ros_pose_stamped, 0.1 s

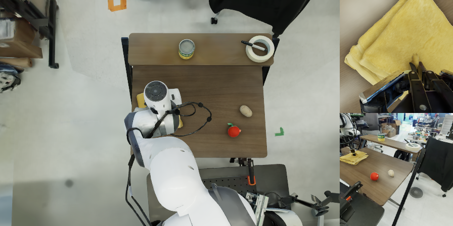R 605 265 38, 0 2 -100, 56 83 1, 9. Camera 419 225 1095, 16 -1 -99, -2 -100 0
pose: {position: {x: 0.6047, y: 0.2655, z: 0.0383}, orientation: {x: -0.293, y: -0.956, z: -0.008, w: 0.001}}
gripper: {position: 0.0088}

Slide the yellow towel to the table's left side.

pose: {position: {x: 0.5973, y: 0.2681, z: 0.0446}, orientation: {x: -0.303, y: -0.953, z: -0.001, w: -0.003}}
gripper: {position: 0.0000}
